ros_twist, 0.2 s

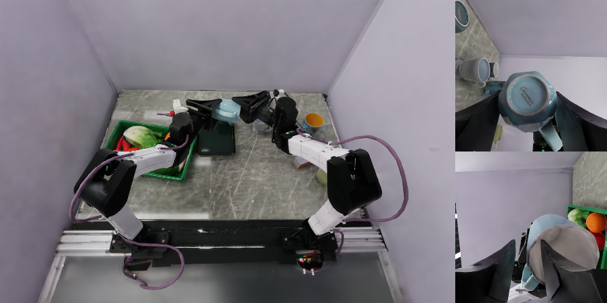R 424 -44 293, 72 70 -2, -2 0 -100, 38. L 430 26 255, 90 -44 -3, 2 -2 100, 76. Camera -124 9 863, 51 -3 -86, -2 -100 2

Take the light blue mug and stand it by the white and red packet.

right_twist: {linear: {x: 0.001, y: 0.000, z: -0.007}, angular: {x: 0.00, y: 0.01, z: 0.01}}
right_gripper: {position: 0.000}
left_twist: {linear: {x: -0.003, y: 0.003, z: 0.002}, angular: {x: 0.01, y: 0.00, z: -0.02}}
left_gripper: {position: 0.035}
